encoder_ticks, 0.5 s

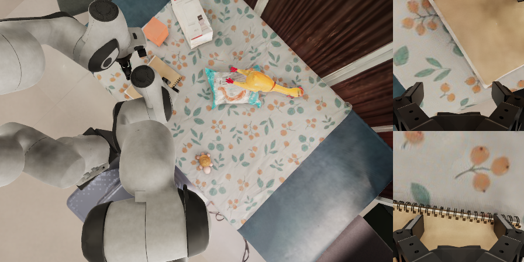R joints 42 34 10 -117 -12 152 90, 360 224 16, 2 2 -100, -96 -28 -2, 85. L joints 19 -5 0 -155 7 143 -8, 346 381 107, -15 3 -99, -41 -91 3, 85. Camera 332 -28 974, 4 5 -100, 73 -69 0
2524,2434,2164,713,1908,3772,3073,85,2266,1995,2048,280,2128,3672,1960,85

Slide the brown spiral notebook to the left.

2561,2466,2155,774,1932,3730,3150,85,2266,1995,2048,280,2128,3672,1960,85
